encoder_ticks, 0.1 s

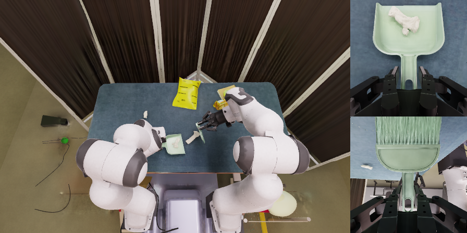R joints 6 3 -11 -139 57 104 -9, 410 -100 201, -19 83 -52, -97 -22 -1, 20. L joints -20 -3 2 -166 -49 163 62, 332 149 61, 3 -25 -97, -98 -21 2, 35. Camera -91 31 1247, 47 2 -88, 3 -100 -1
2115,2086,1917,465,2702,3229,1946,20,1821,2009,2070,163,1494,3903,2751,35

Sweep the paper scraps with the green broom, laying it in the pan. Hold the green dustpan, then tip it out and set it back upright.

2107,2105,1909,504,2655,3200,1947,0,1824,1978,2055,154,1539,3909,2656,0
